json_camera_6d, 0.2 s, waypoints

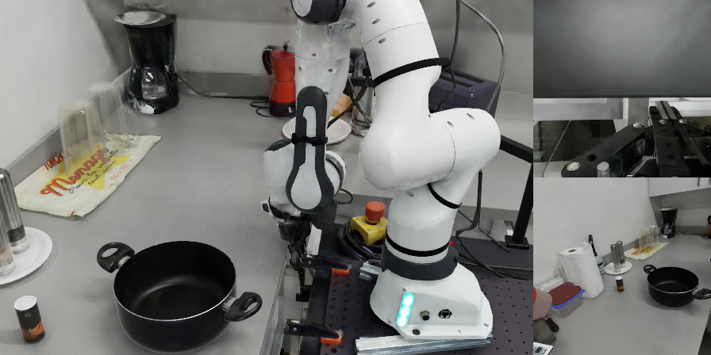R 88 241 1359, 18 93 33, -19 36 -91, 0. Camera 834, 0 -87 -50
{"arm": {"position": [0.088, 0.241, 1.359], "rotation": [0.966, -0.102, -0.236, -0.185, 0.363, -0.913], "gripper": 0.000}}

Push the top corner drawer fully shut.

{"arm": {"position": [0.093, 0.220, 1.395], "rotation": [0.965, -0.097, -0.243, -0.187, 0.391, -0.901], "gripper": 0.000}}
